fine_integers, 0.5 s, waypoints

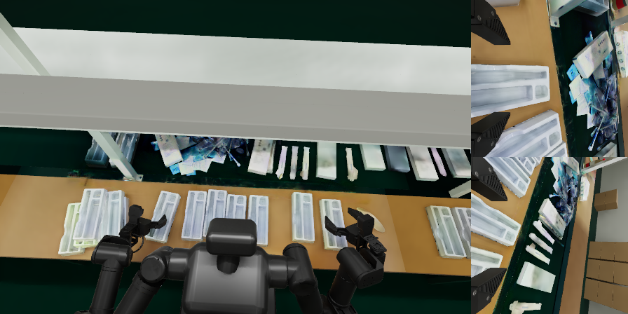R 266 -449 254, 76 31 -58, 36 -93 -2, 108. L 269 384 91, 65 -12 -75, -20 -98 -1, 108. Camera -95 -16 1345, 49 1 -87, 5 -100 1
26585,-44925,25429,-25931,-4752,-13387,10780,26854,38371,9083,28665,-2883,10946,10780

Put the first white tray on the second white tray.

26585,-44925,25429,-25931,-4752,-13387,10780,25142,37006,6876,29027,-2151,10314,10780
